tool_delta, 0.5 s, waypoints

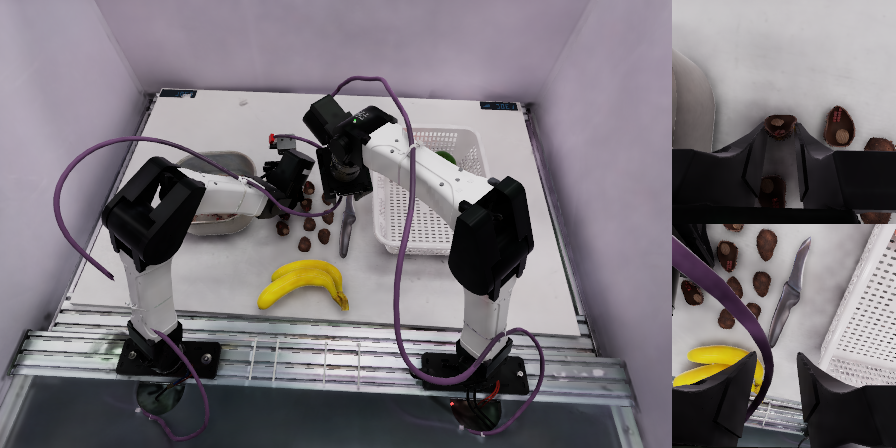R 11 671 480, -8 92 39, 98 -1 21, 42. L -135 795 592, -13 59 80, 99 4 13, 30. Camera 821, -1 85 52, 100 1 0

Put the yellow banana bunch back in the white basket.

R500500500500500500501 L506498496502506496514
